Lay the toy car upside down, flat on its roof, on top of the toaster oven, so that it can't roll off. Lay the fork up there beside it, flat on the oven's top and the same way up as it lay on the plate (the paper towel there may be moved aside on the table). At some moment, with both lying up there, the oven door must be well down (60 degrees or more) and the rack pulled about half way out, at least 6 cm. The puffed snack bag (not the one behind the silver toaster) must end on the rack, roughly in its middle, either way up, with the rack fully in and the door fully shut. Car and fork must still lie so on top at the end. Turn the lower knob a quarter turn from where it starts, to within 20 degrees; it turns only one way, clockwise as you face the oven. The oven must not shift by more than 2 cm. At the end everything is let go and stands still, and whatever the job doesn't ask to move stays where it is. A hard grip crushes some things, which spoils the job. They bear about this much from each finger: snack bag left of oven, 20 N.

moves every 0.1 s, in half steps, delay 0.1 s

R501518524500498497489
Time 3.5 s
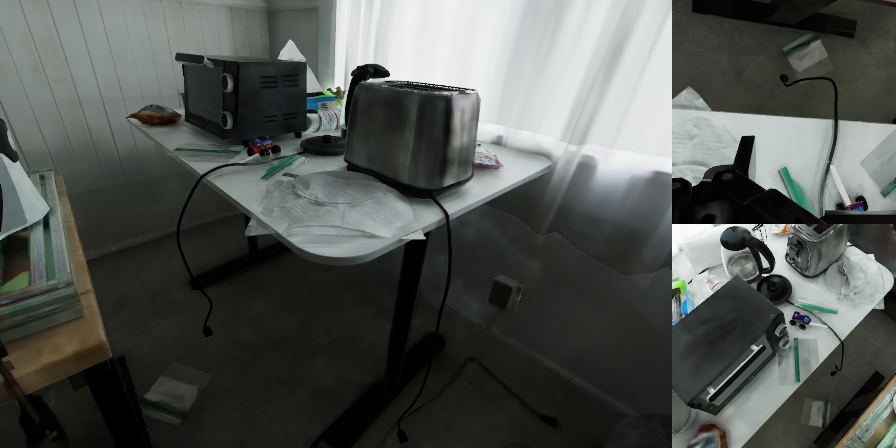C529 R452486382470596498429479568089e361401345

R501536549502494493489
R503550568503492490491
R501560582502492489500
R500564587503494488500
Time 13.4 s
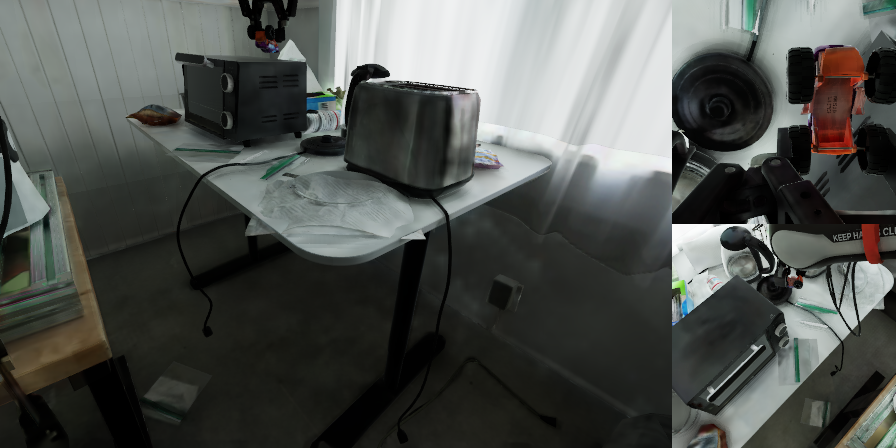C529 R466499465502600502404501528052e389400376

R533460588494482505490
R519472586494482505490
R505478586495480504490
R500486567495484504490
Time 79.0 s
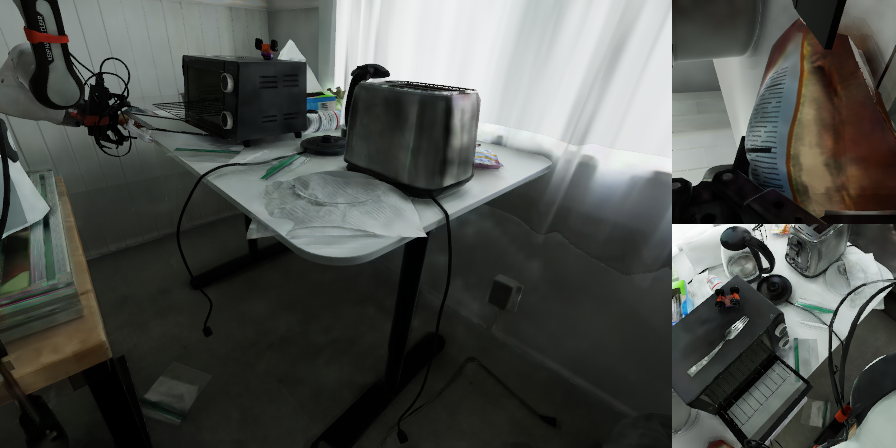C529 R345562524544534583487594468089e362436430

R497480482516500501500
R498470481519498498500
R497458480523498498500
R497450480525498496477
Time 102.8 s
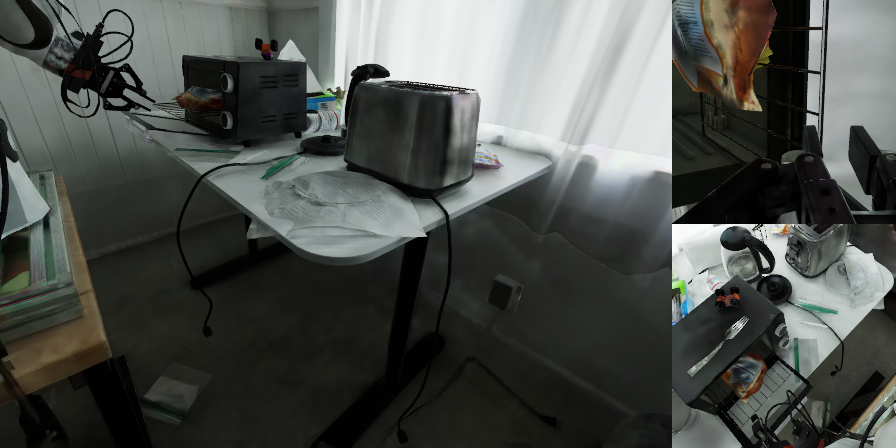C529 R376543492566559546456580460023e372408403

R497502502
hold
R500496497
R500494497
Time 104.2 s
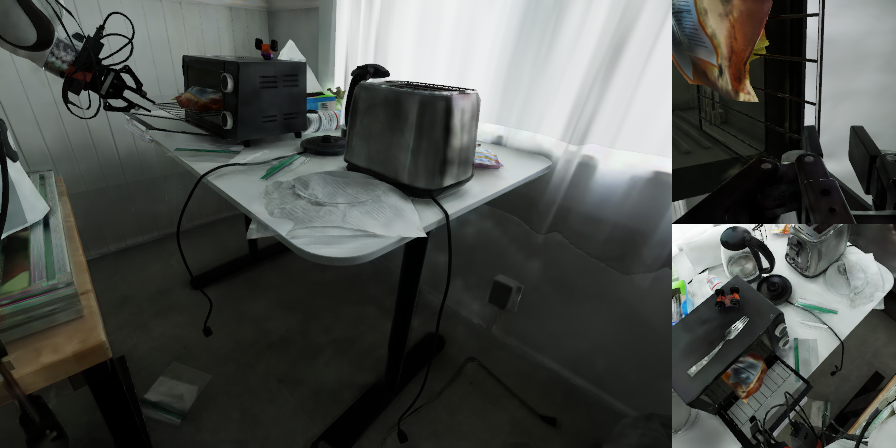C529 R375543494566559547456580461023e372409404

R502500496
hold
hold
hold
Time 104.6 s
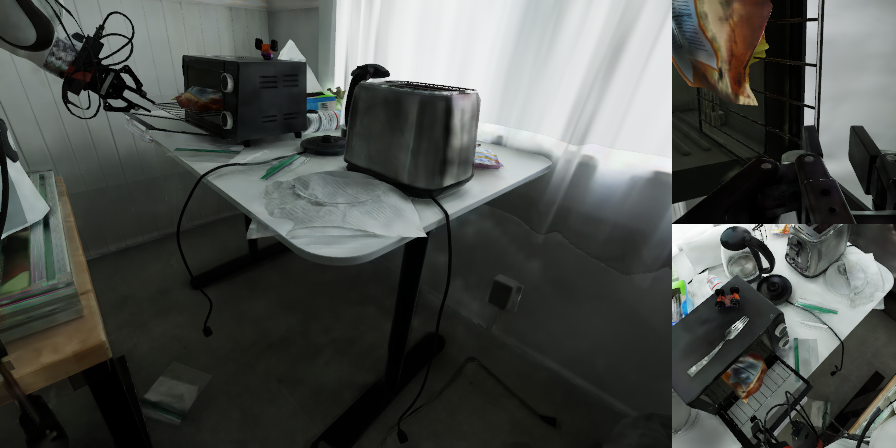C529 R375543493566559547456581460023e372409403

hold
R514506515
R529512528
R538512537
R538512544
R535514551
R535516554
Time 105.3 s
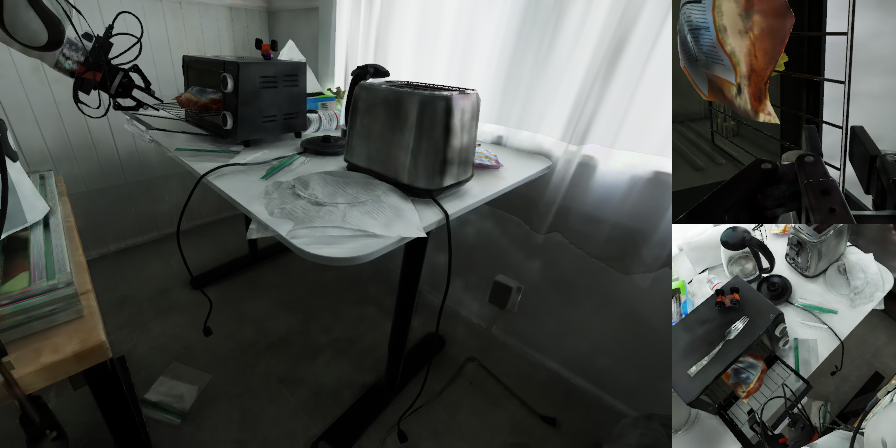C529 R381543495567558547456581462023e373409404

R545518564
R556516575
R567516583
R569516586
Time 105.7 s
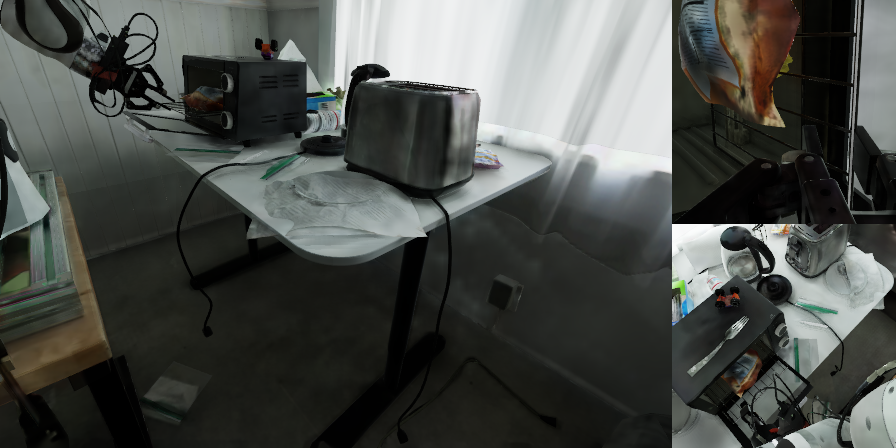C529 R387543501566558547455581462023e375410406

R551516569
R546516565
R541516562
R540514560
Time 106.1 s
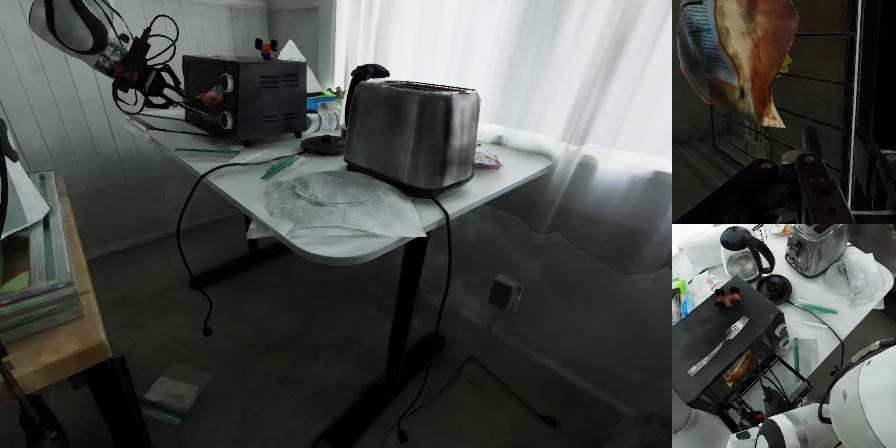C529 R395543508566559546455581462023e379412409

R532514553
R530514550
R525514546
R523514545
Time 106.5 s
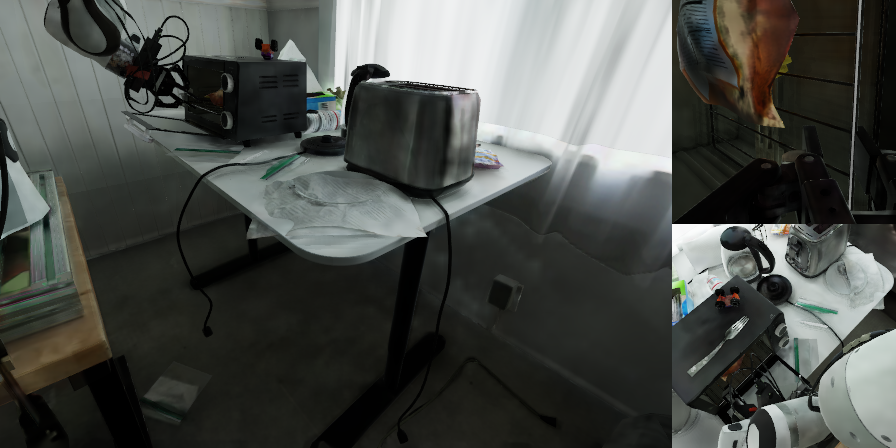C529 R400543512567559546455581462023e380414411

R520514540
R519514538
R519514538
R520512540
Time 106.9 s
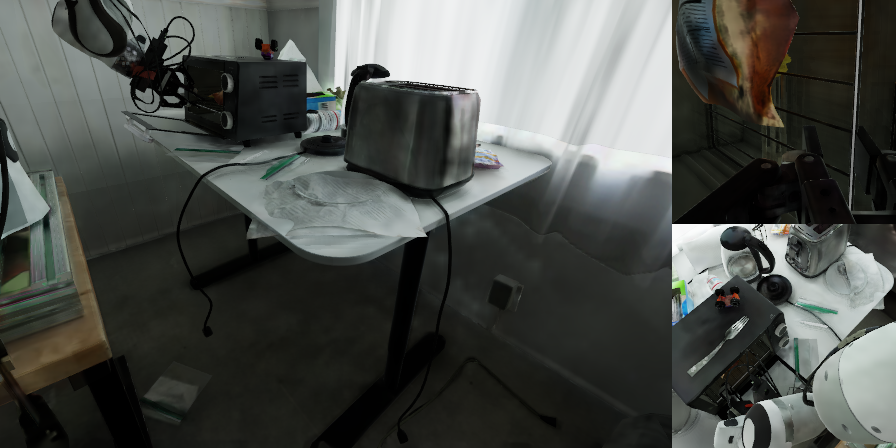C529 R402543514567559546455581462023e381415412

R520512540
R516512535
R512512533
R511510532
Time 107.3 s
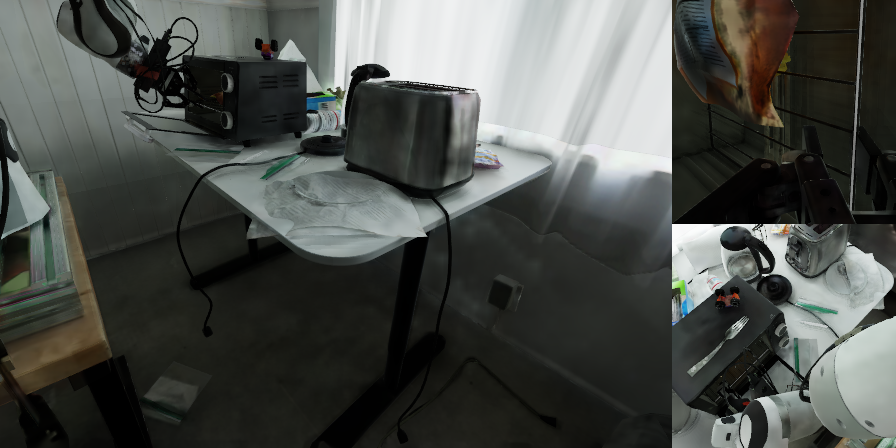C529 R403544516566559546455580462023e382415412

R513510530
R512508529
R512508529
R510508527
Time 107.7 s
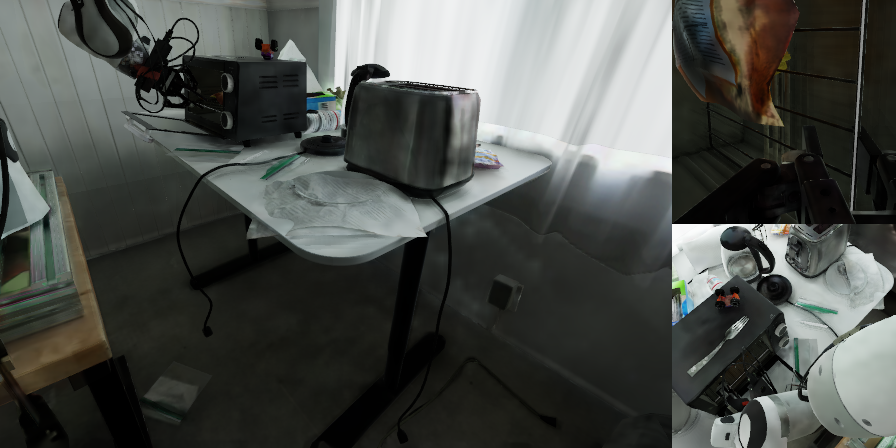C529 R403544516566559546455580461024e382416413

R510504523
R508500517
R505498514
R505498514
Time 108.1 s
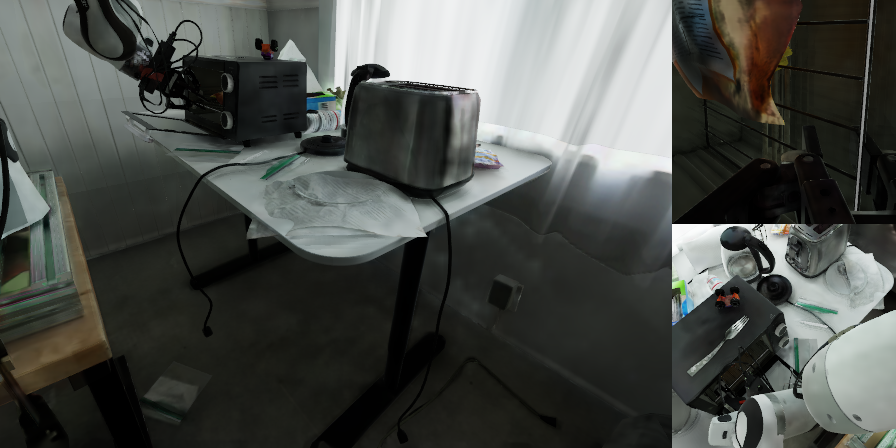C529 R404545518566560546455580460024e382417414

R484486495
R465476476
R445468456
R425462436502502496500
R423460433
R425466409502506496500
R435480389501510494500
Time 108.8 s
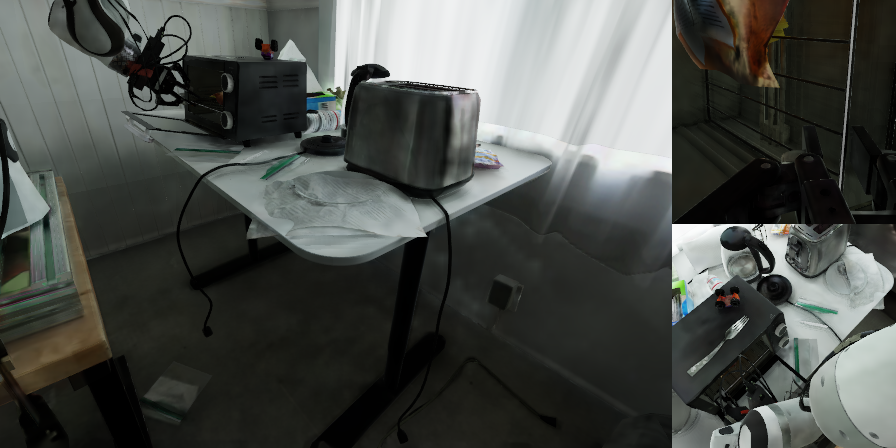C529 R396542517565559549457581459024e380415412

R440490380501512494500
R440492373502514493500
R439492371504514492500
R440490373504514492500
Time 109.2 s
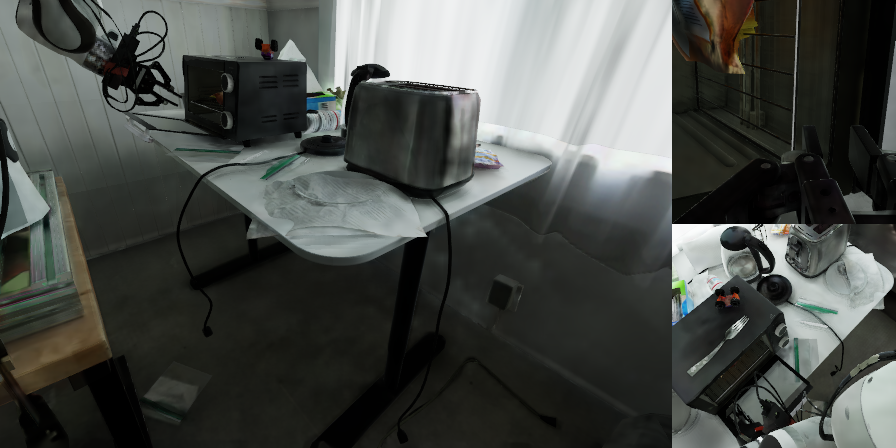C529 R386542508566558548458582460024e376412409

R443488373504512492500
R444488372504512492500
R448486374504512492500
R448486374503514490500
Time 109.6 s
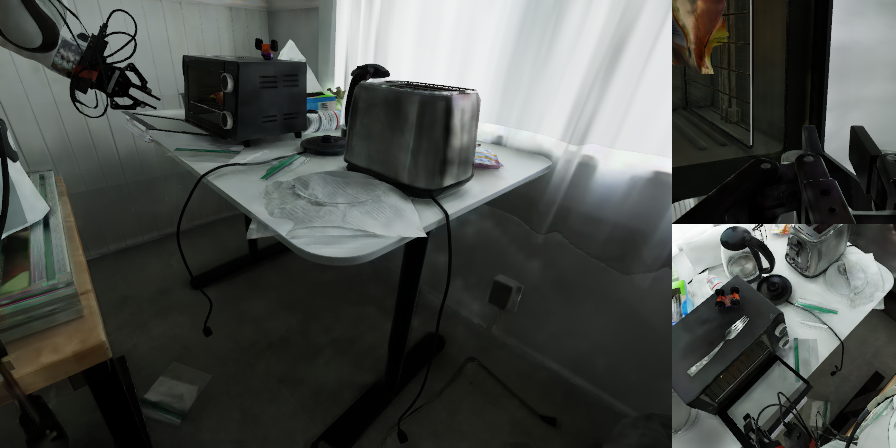C529 R376542496569555547459583461024e371410406

R449486375504514489500
R455488379504512489500
R461504387506512491500
R473516398504510492500
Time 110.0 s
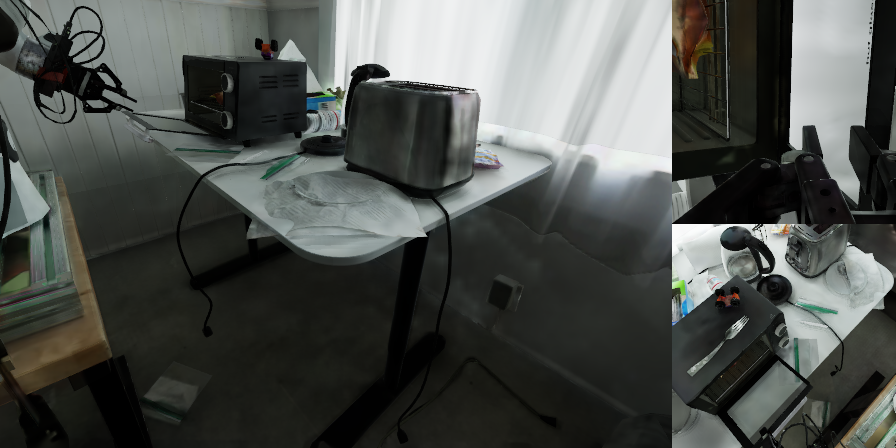C529 R366542485572553545461584463024e367410404

R484522412504510492500
R496532428502510493500
R505534439501510494500
R509534448502510496500
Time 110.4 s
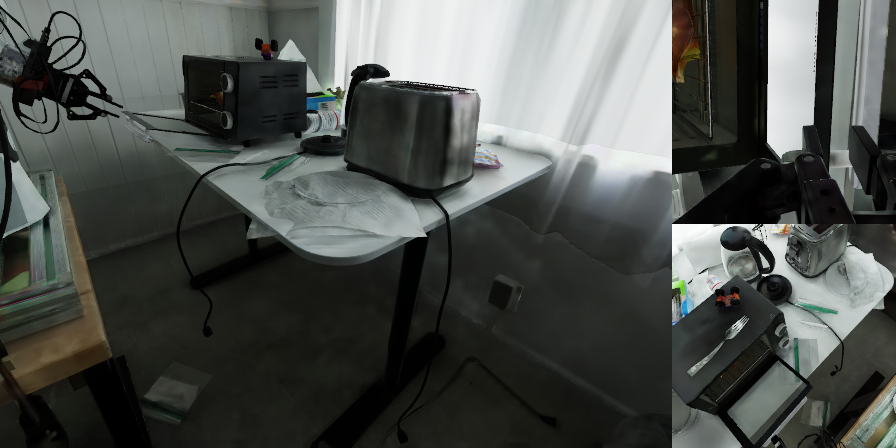C529 R361545478573551545462585464024e364411405

R510528457502508496500
R508522464504508495500
R506518468504506495500
R506516471505506494500
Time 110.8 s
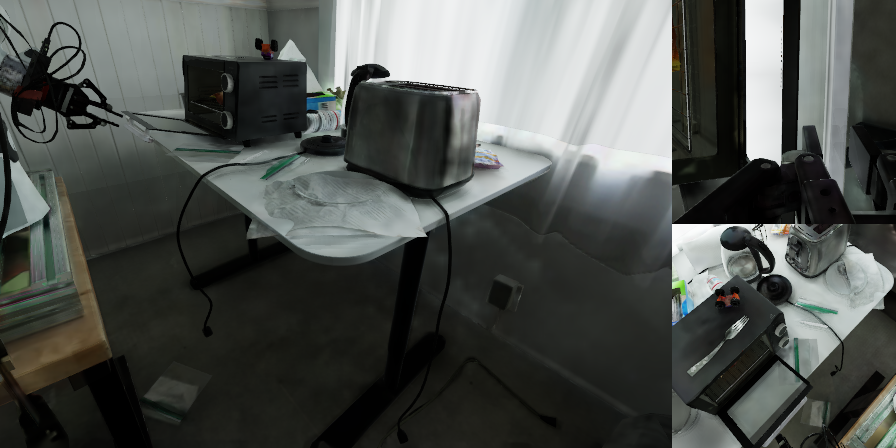C529 R361550476573552543461585464024e363413409

R506516471505504494500
R507512472505504494500
R508506474505502494500
R509500476505502494500
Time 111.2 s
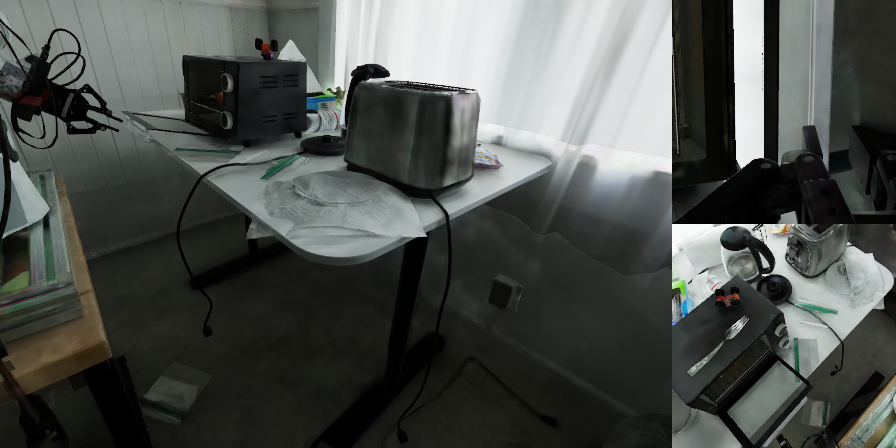C529 R361553475574552542461585464024e362415411

R510496477506502495500
R509494476506502495500
R509494476506502495500
R509494476504502495500
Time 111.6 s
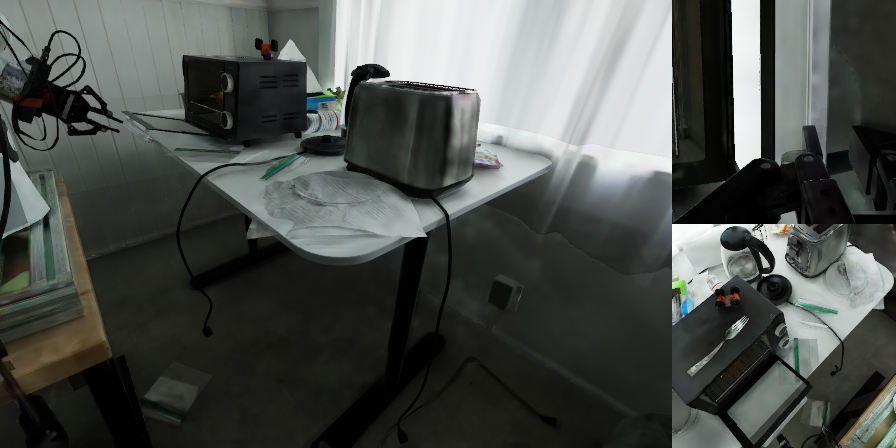C529 R361553475574552543461585465024e362416412

R509496478
R508498484
R506496491
R504496495
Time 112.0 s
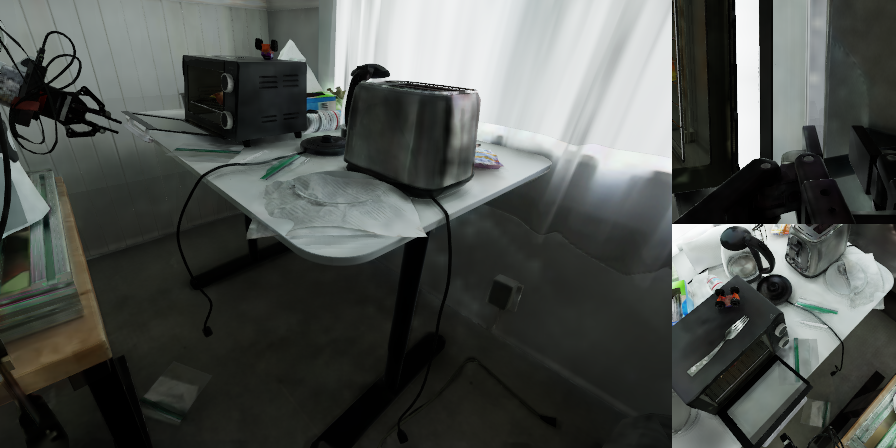C529 R361553472575549544463587466024e361416411

R502496499
R500496497
R500496497
R500496497
R499496498
hold
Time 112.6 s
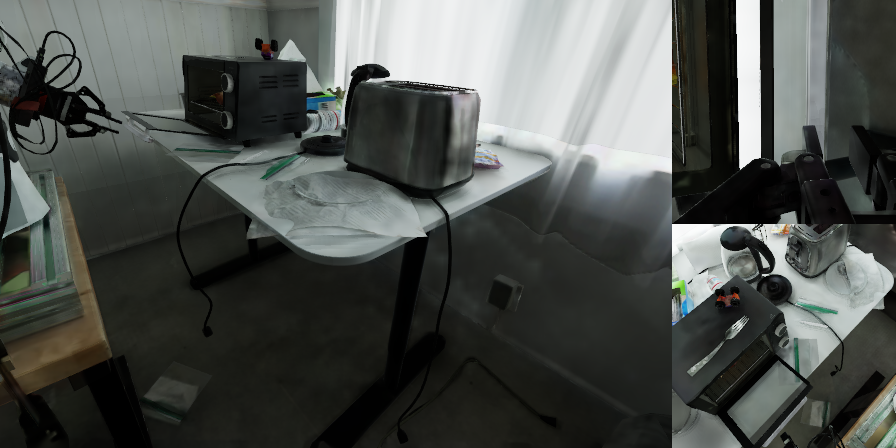C529 R362553472576549543463587467024e361416411

hold
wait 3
R514512509
R530522517
R541528524
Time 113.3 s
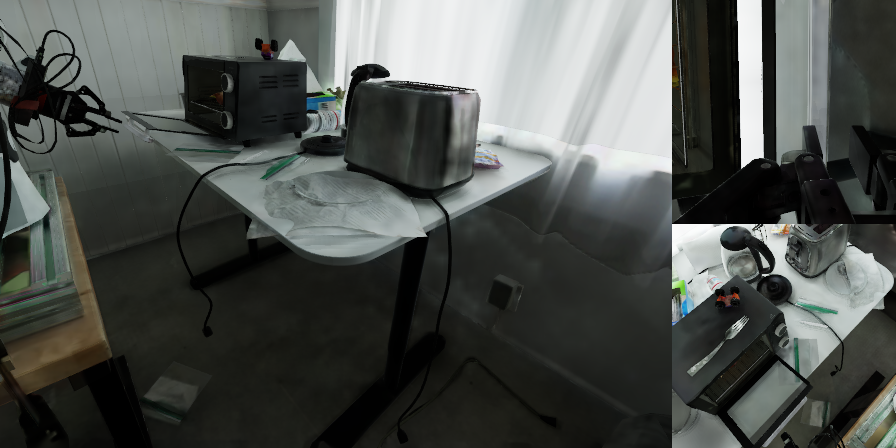C529 R363553472576549542462587467024e361416411

R544536532
R537540532497494502500
R530540530497494502500
R518536524498494504500
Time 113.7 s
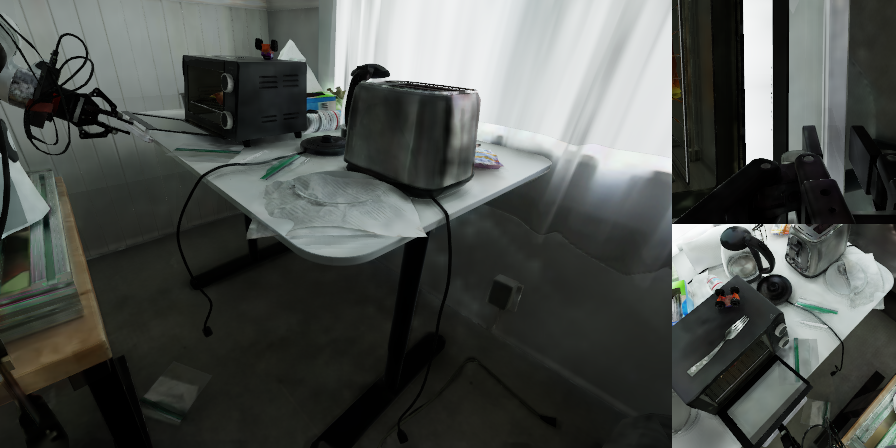C529 R369554474577548542463587467024e363416412

R507530520500496503500
R500510517498494507500
R498492517496494508500
R503468520496494511500
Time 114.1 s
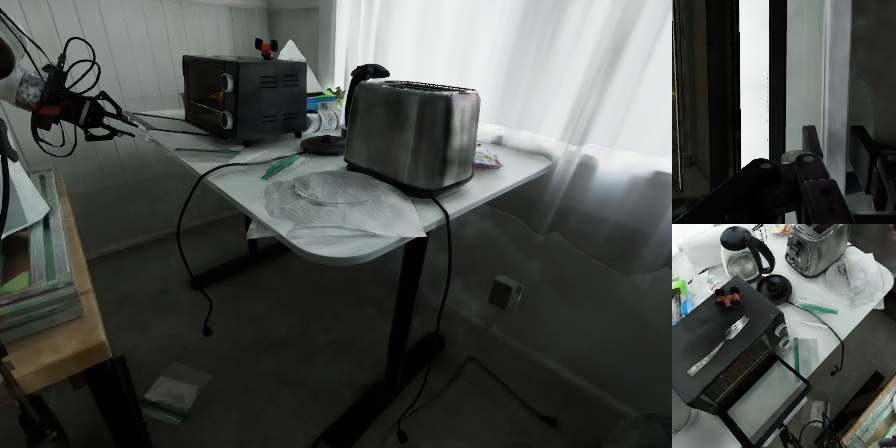C529 R370556475577549542463586466024e364416413

R508444521492494513500
R516424521491494514500
R524404525491494514500
R534392532491494514500
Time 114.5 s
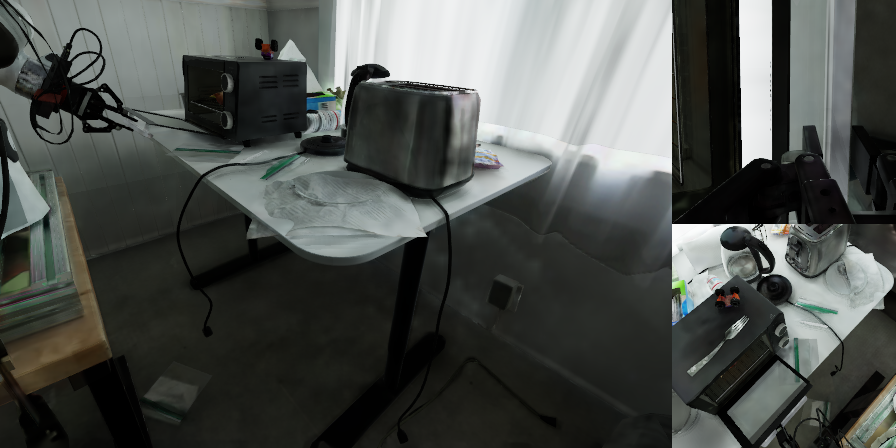C529 R370551477572556540457582462023e366412406

R539390536491492514500
R547394540490492517500
R551400542489492518500
R557406547485492524500
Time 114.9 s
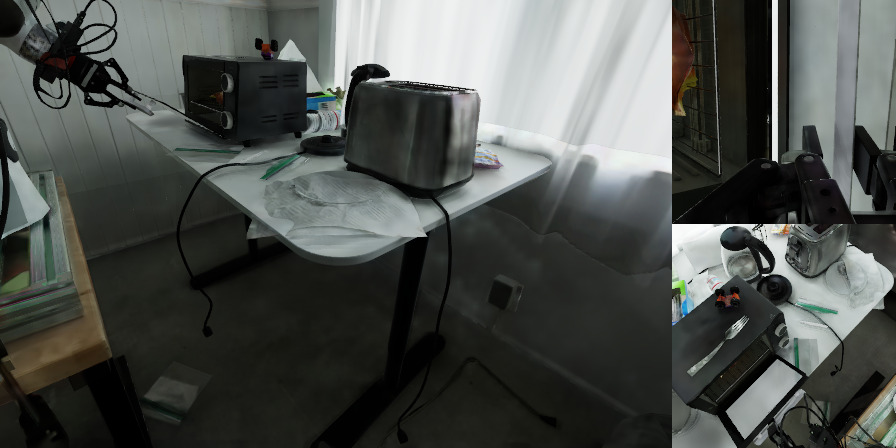C529 R373538481566565538451575456024e370404392

R565410554483492528500
R573418561480492533500
R576426565478492537500
R581436569476494535500
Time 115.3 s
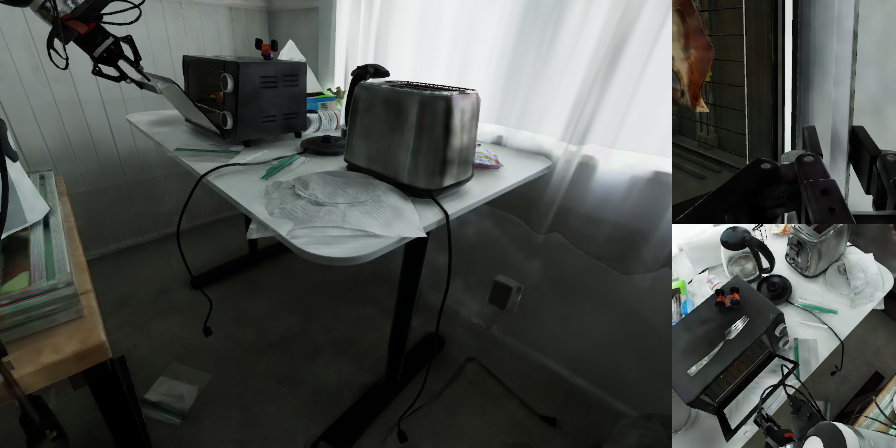C529 R379527486553578533441561448024e373400380

R581448572475494536500
R578464571476494535500
R573476568478492531500
R556490555484494522500
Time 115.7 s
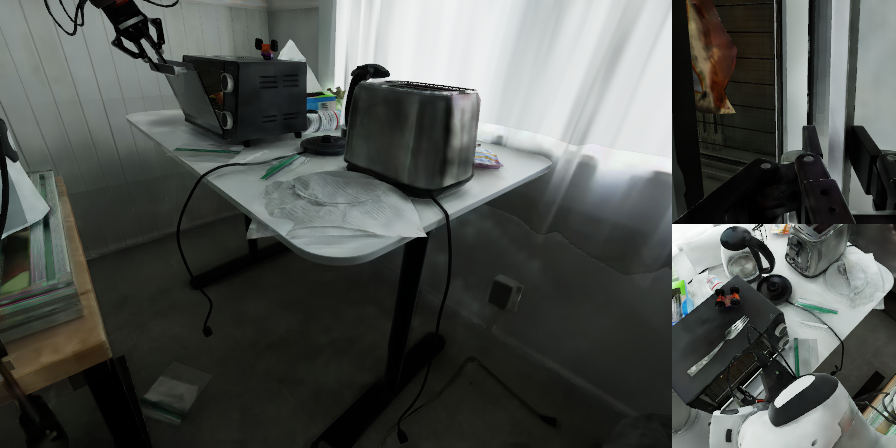C529 R389517494535591523431542440024e376399377

R549502553486494518500
R543510548486496515500
R538512541487498512500
R538516541488498511500
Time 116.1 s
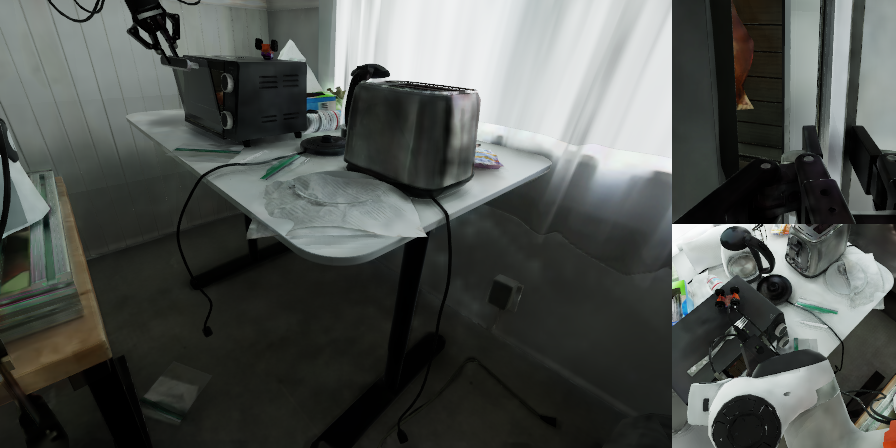C529 R394515498525595519429531437024e378400380

R536518538489498508500
R536520535489498508500
R532520529489500506500
R533520528491500504500
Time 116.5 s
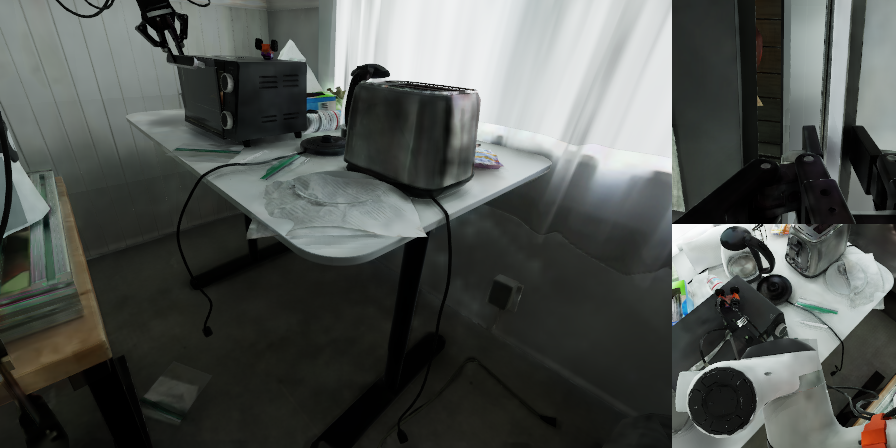C529 R396514502520597517428526435024e379400383

R532522526491500504500
R533522528492500506500
R535522526492500506500
R531522522491500504500
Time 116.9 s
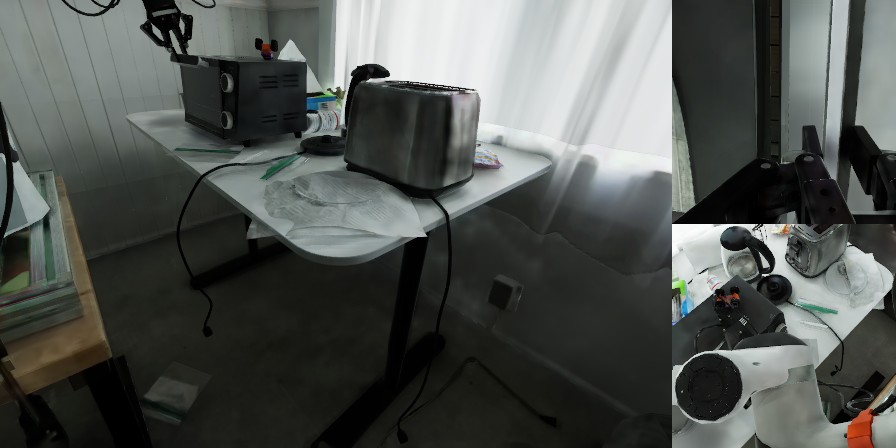C529 R398514503518597515428523435024e380401385

R526522518491500502500
R524522515493500500500
R521522512493500500500
R521522512493500500500
